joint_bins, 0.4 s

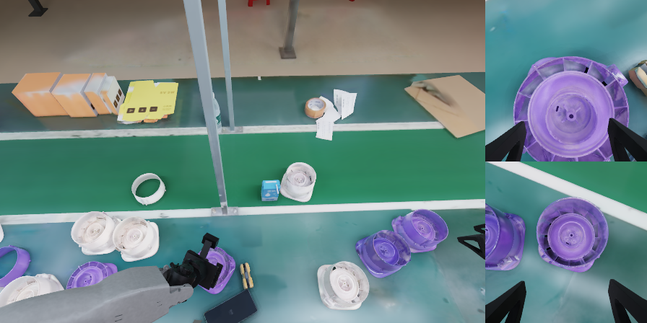R joints -18 -93 69 91 -70 -4 18, 395 -609 202, 48 24 -84, 43 -90 -1, 71. L joints 22 59 -81 -113 75 23 -39, 335 176 90, 39 -18 -90, -42 -91 0, 70. Torso joints -118. Base. Head 0 55. Camera 162 61 907, 58 1 -82, 0 -100 0

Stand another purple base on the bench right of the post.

128 128 128 128 128 128 128 203 125 119 127 143 121 125 135 196 128 128 128 128 128 128
